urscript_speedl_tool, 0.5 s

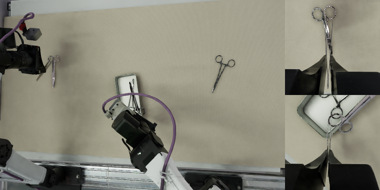R -140 780 -87, -35 91 23, 59 2 81, 4. L -538 775 126, 1 98 19, 99 2 -13, 9. Camera 865, -18 98 3, 98 18 0

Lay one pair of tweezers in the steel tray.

speedl(in_tool([0.000, -0.001, 0.001, 0.01, -0.01, 0.00]), a=5) # right
rq_move(255) # right
speedl(in_tool([-0.001, 0.000, 0.000, 0.00, 0.00, 0.00]), a=5) # left
rq_move(232) # left
